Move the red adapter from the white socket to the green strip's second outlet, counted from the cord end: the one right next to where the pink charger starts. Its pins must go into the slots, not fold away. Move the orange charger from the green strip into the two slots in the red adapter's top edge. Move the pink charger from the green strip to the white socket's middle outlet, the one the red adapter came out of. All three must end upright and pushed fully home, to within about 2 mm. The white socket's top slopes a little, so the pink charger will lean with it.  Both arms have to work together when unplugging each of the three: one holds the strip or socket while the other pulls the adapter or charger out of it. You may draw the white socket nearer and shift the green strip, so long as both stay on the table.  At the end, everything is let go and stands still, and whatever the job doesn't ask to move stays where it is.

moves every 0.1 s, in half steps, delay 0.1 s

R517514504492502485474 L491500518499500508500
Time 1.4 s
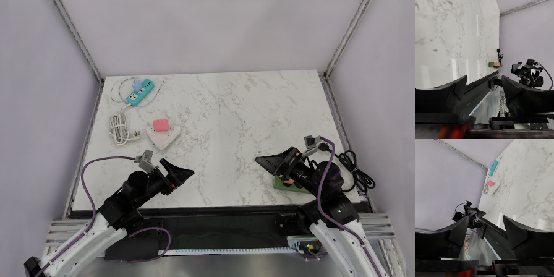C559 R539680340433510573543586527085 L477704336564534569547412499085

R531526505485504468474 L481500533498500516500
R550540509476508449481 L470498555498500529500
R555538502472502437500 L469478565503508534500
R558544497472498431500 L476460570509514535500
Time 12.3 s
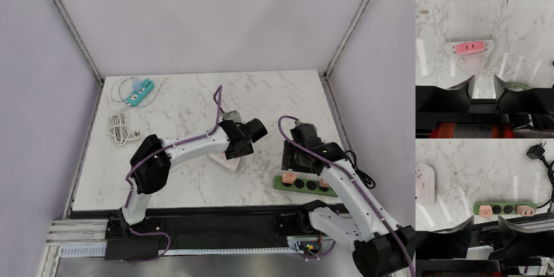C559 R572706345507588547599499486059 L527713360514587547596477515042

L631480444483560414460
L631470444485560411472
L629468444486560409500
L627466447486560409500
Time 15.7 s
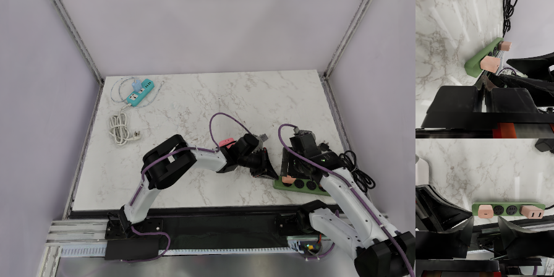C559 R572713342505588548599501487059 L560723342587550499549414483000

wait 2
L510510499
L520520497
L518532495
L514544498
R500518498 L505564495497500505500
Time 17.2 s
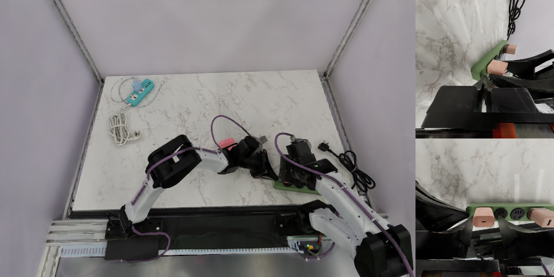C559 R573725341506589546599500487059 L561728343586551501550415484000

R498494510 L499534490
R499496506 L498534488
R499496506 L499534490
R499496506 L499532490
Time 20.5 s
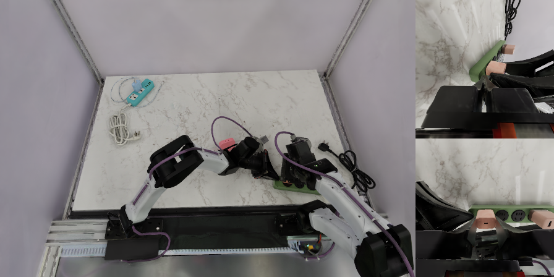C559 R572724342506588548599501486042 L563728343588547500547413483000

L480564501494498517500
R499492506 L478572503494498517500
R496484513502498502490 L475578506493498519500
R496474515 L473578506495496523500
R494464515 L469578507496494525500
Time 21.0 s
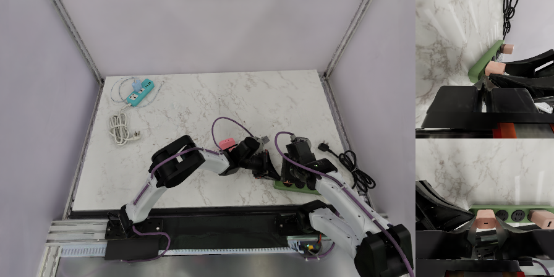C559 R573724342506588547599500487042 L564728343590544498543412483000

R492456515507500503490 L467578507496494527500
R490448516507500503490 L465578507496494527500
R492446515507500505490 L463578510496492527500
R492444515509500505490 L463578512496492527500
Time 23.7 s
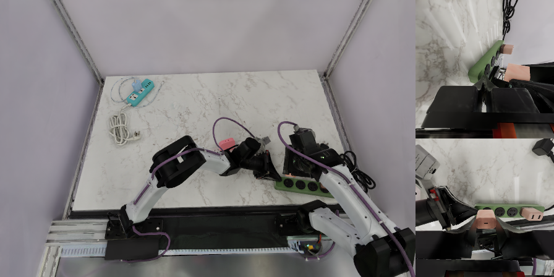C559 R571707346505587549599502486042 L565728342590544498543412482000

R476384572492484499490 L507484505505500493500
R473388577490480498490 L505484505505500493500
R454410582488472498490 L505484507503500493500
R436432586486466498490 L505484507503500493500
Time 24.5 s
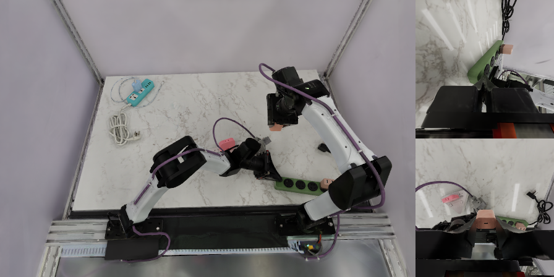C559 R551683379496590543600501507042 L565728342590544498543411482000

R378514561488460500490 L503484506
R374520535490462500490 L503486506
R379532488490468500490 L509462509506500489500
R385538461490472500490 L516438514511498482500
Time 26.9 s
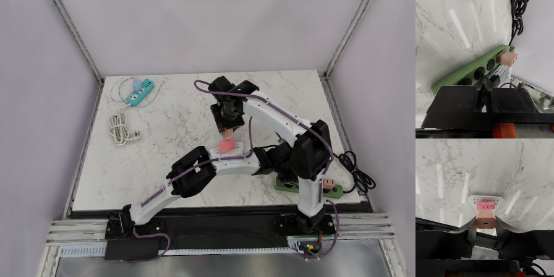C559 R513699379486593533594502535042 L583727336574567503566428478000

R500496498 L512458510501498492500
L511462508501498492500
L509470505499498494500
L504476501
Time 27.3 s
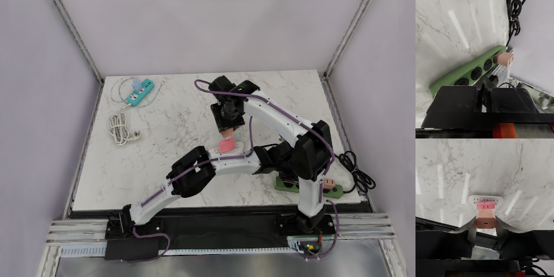C559 R513698379485593533594502535042 L585724337576565504564427477000

L502480502
L502486500
L502486500
L502486500
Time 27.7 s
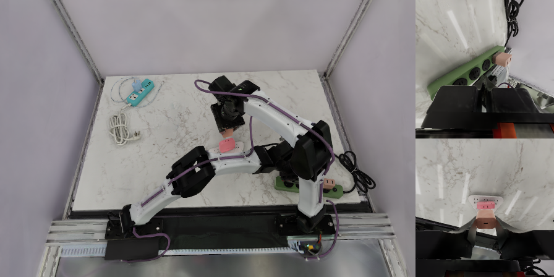C559 R513698379485593533594502535042 L585724337576565504564426478000

L502486500
L500488500
L500488500
L500488500
L500490500
L500492500
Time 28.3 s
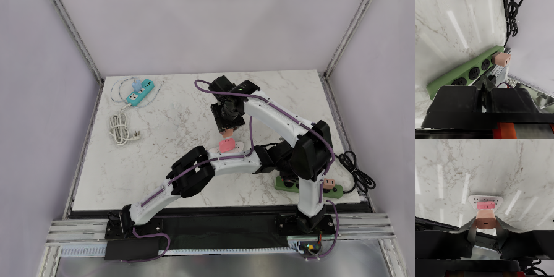C559 R513698379485593533594502535042 L585722337576565504564426478000

hold
hold
L500504498
L500504498
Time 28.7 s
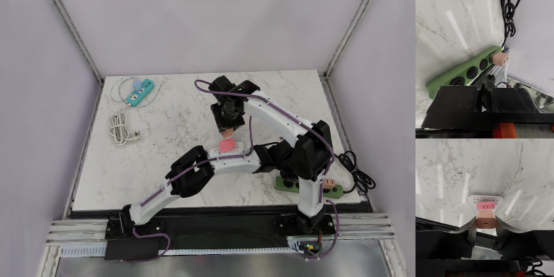C559 R513698379485593533594502535042 L585721337577564504563426478000

L500504498
L500504498
L500504498
L500504498
L500504498
L500504498
R500504500496498501490 L500504500
R500508502492496501490 L500504500
R500512502488496502490 L500504500
R500514500484494500490 L500504500
R498518500486494500490 L500504500
R496518503488494498490 L500504500
R494516501490492500490 L500504500
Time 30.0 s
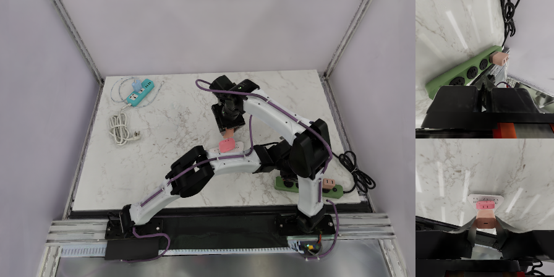C559 R514700379486595529594504534042 L585721337577564504563426478000

R494514501492494499490
R494514503492494499490 L500504500
R494512503494494499490
R494510503494494499490
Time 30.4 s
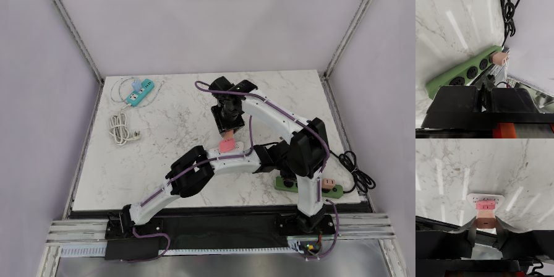C559 R514702379486596526594504535042 L585721337577564504563426478000

R495506505496494501490
R494502503496494501490
R494500503496494501490
R494500503496494501490
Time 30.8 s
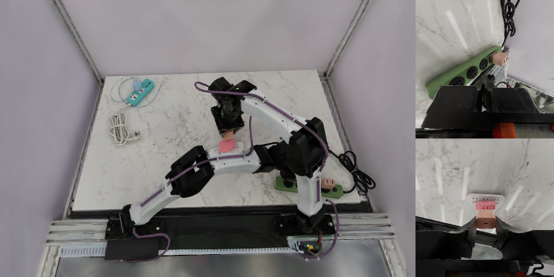C559 R514703379487596526594503535042 L585721337577564504563426478000

R496502503
hold
hold
hold
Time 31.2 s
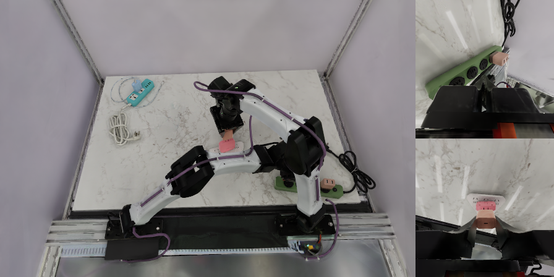C559 R514703379486596524593504537042 L585721337577564504563426478000

hold
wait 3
R499500504
R497500507
R497500507
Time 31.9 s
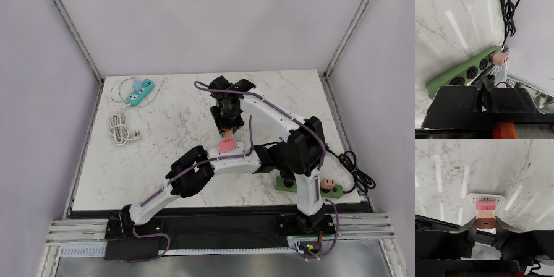C559 R513703380486596524593504537042 L585721337577564504563426478000

R499502504
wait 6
R500504502
R500510502498500498490
R500512502
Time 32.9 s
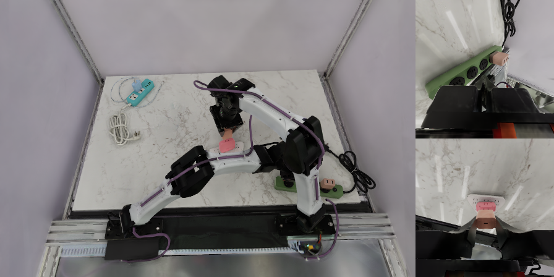C559 R513703380486596524593504537042 L585721337577564504563426478000

R500514500
R500512500498500498490
R498510500
R500514500498500498490
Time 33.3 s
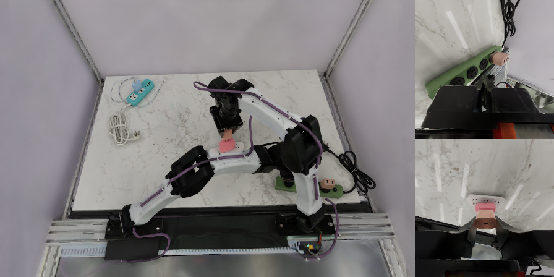C559 R513705380487597523593504537042 L585721337577564504563426478000

R500516500
R498516500498500498490
R500516500497500496490
R500514498
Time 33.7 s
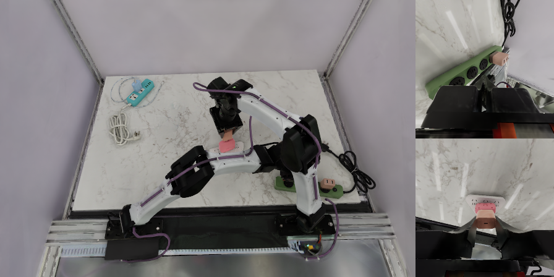C559 R513706380488597522593503537042 L585721337577564504563426478000

R498510498
hold
hold
hold
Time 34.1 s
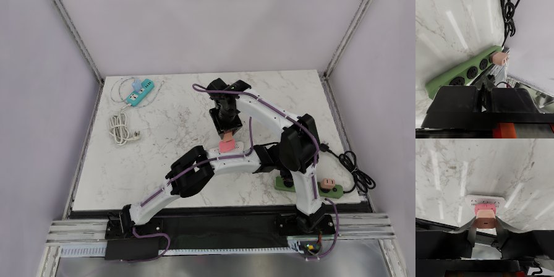C559 R513708380489597521593503537042 L585721337577564504563426478000

R499506496507498503490
R501512494515498506490
R504518489513498504490
R506520489510498502490
R508532489501498496490
R511542482495498491490
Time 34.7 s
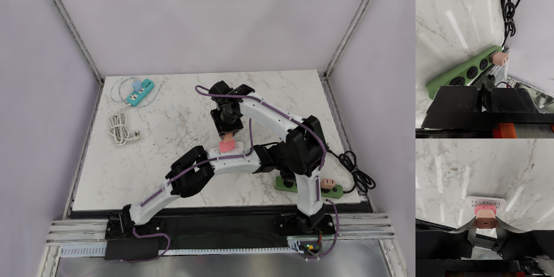C559 R513709380485596525593505537042 L585722337577564504563426478000

R515548478492498489490
R518554473490498487490
R518552473490498487490
R517546475490498487490
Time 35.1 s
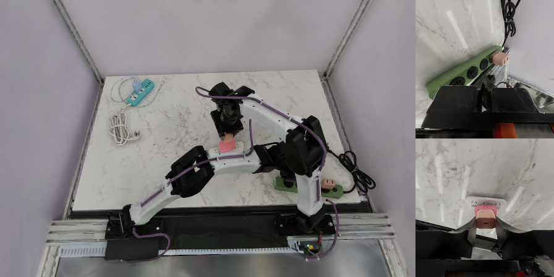C559 R514710380485596525593505537042 L585722337577564504563426478000

R517546475490498487490
R517546475490498487490
R512528484495498491490
R507512493499498494490
R507512493
R507514493
R507514493
R507514493
R507514493
R507514493
R507514493
R507512493
R507512493
R507514493
R507512493
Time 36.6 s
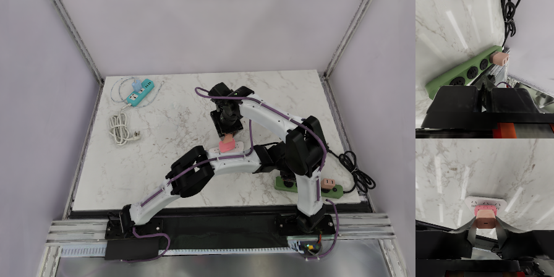C559 R513710380486596526593504538042 L585722337577564504563426478000

R507512493
R507512495
R507512495
R504508497498500498531
R500502500500500500531
R500502500500500500530
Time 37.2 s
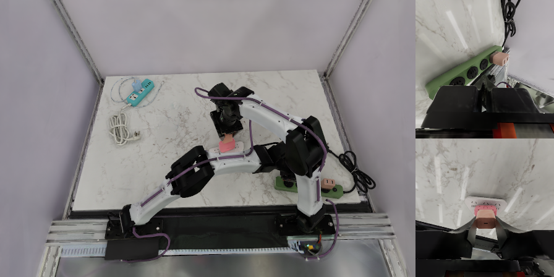C559 R514711379487596525592503538069 L585722337577564504563426478000

R494494503
R497464505500500502500
R502438502496500501500
R514402512498502500500
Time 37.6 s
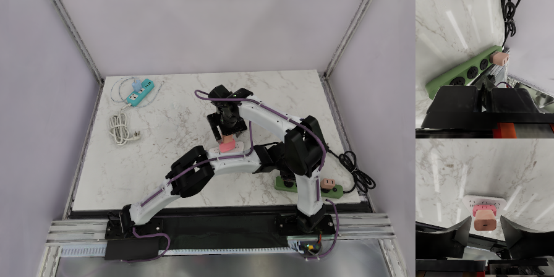C559 R515711378489597523592501538072 L585722337577564504563426478000

R522372523501506504500
R563376531505512505500
R604392535505516507500
R647420520503522504500
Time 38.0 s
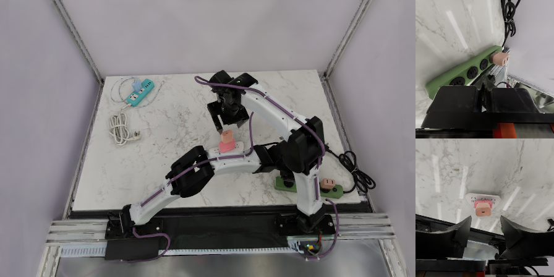C559 R519697383490596525593501536072 L585722337577564504563426478000

R661416506505522505500
R657420481507520509486
R650432463509518509486
R646452452507518509489
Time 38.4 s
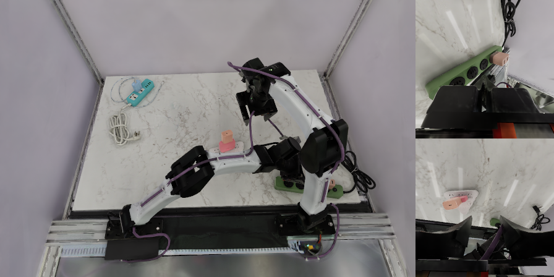C559 R546690383496596526597498522059 L585722337577564504563426478000

R642466450507520509500
R639470455509520509500
R637472457511520508500
R636472461514518510500
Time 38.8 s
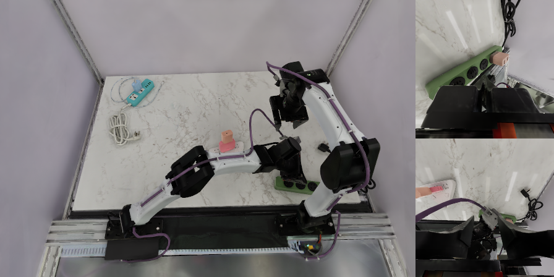C559 R571689374501597525600497508058 L585722337577564504563426478000

R636472463515518508500
R619484458515514508500
R602496454515512506500
R568512451515506506500
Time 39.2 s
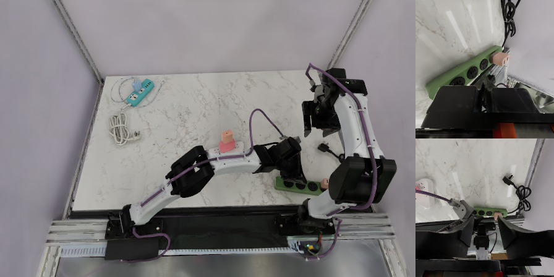C559 R594690365504597524600497494058 L585722337577564504563426478000

R546518455517504506500
R525522464519500505500
R516522469521500505500
R513520476521500505500
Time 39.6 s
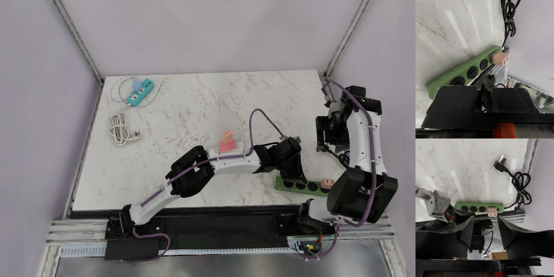C559 R601696353504597523600498491058 L585722337577564504563426478000

R511522478521502503500
R511522478521502503500
R511524478521502503500
R511524478521504503500
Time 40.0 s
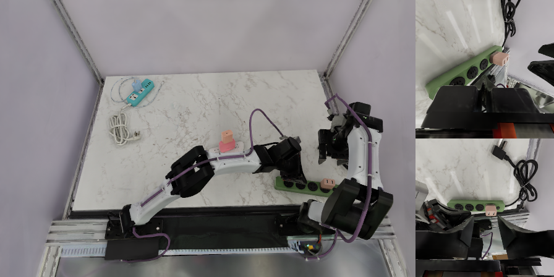C559 R602704345505597523599498488058 L585722337577564504563426478000

R513524480521504503500
R513526480520502501500
R513526480518502501500
R512522484518500501500
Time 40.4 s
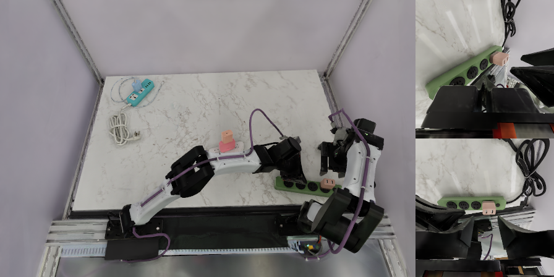C559 R604711336505597524599498485058 L585722337577564504563426478000

R511516490518500501500
R509502507518498501500
R505492518518498501500
R502484528518498501500
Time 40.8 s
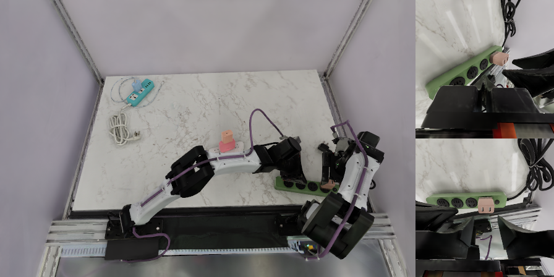C559 R606715332506597524599498484058 L585722337577564504563426478000

R500484526518498501500
R500484524516500502500
R500486524516500502500
R501486522514500502500
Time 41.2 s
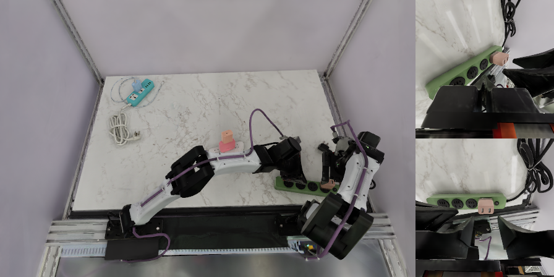C559 R605714333505596527599499485058 L585722337577564504563426478000

R500490516510500502500
R502492512506500501500
R503492508
R503492506
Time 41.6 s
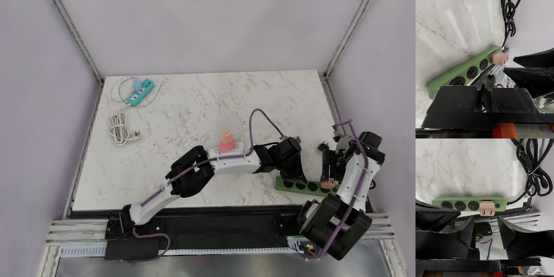C559 R605714335504595531599501485058 L585722337577564504563426478000

R505492503
R505494503
R504494501
R502496500
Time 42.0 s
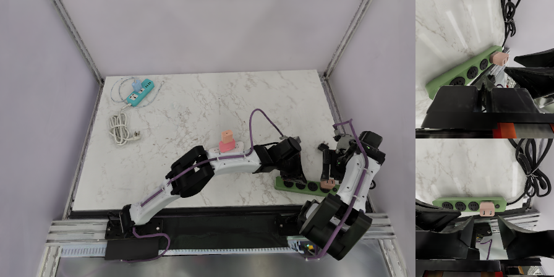C559 R605713335504595532599501485058 L585722337577564504563426478000

hold
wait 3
L508510501
L516520500
L518530499
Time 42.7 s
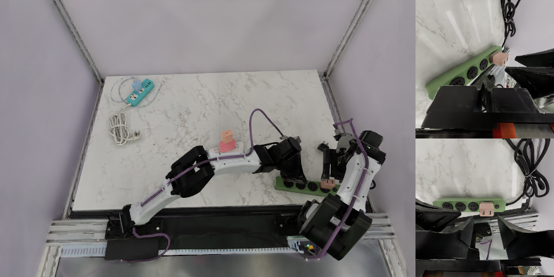C559 R606713336504595532599501485058 L586722337577564504563425478000

L512538500
R503520495500500498500 L504538499
R505540493 L502532500
R505558493 L500530500502500500500
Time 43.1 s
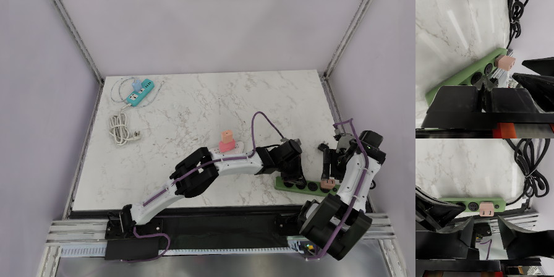C559 R606713336505594533599500485058 L587728337576565504564426478000

R503572491 L493538497501500504500
R503564495 L485554496499500508500
R506552501 L479568493498498512500
R507536503 L483550494498498510500
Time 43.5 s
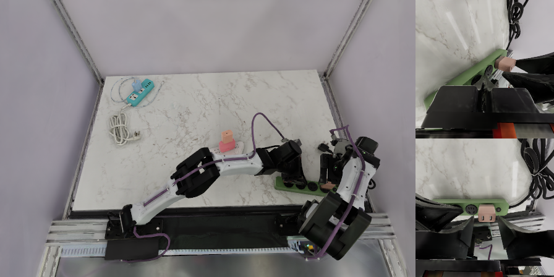C559 R606721335504595532599500485058 L588728338578563504562425478000

R504526501 L483538494497498509500
R502520498 L483538492498500510500
R499520494 L483538492498498510500
R497520492 L483538492498498510500
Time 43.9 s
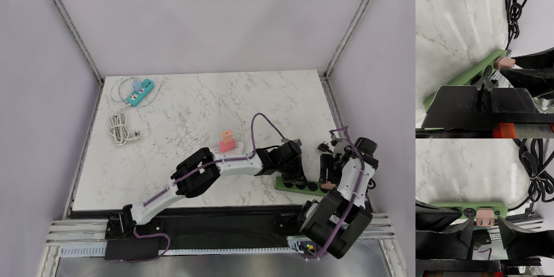C559 R607722336506594534599499485058 L588728338578563504562425477000

R497518492 L483538492498498510500
R499510496 L483538492498500510500
R502504498 L483538492498500510500
L483538492498500510500
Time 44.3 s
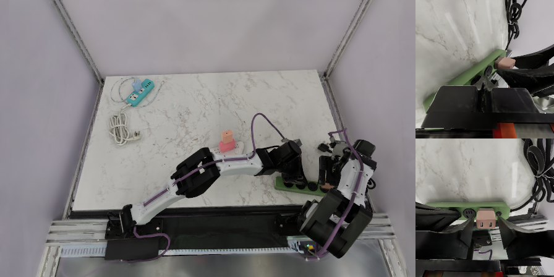C559 R606724335505594533599500485058 L589728338578562504561424477000

L483538492496498511500
L481538493496498513500
L481536493496498513500
L479536493496498515500
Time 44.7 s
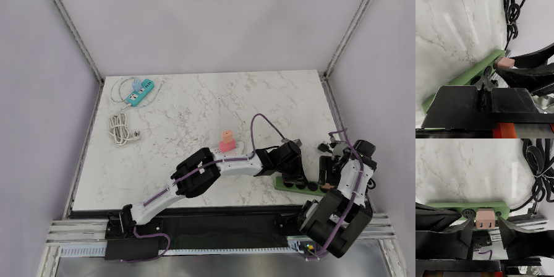C559 R606724335505594533599500485058 L589728338579561504560424477000

L479536493496500515500
L479536493496500515500
R500500500 L500500500500500500500
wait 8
R500484500
R500468500
R500452500 L515480506504500489500
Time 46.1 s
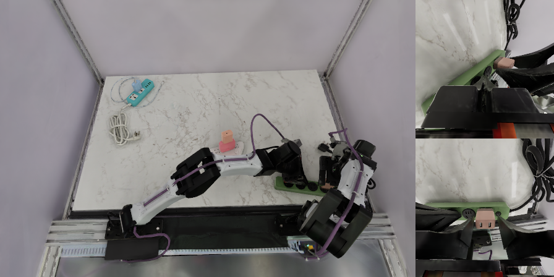C559 R606724334505595532599500485058 L589728338579561504560423477000

R503436504 L528460512509500478500
R505432505 L528456512509500478500
R502438502 L528452510507500479500
R498458498 L511448504503500491500
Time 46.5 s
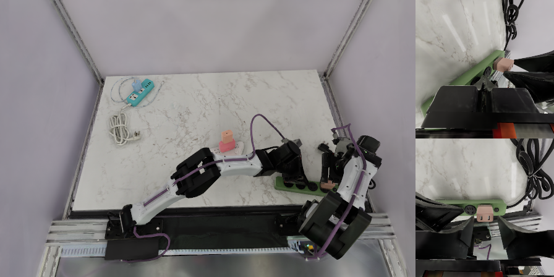C559 R607717335506594533599499485058 L589728338580560505559423477000

R497472496 L495442497499500504500
R498482498 L495442497
R500482500 L498444498
R503482504 L502444500
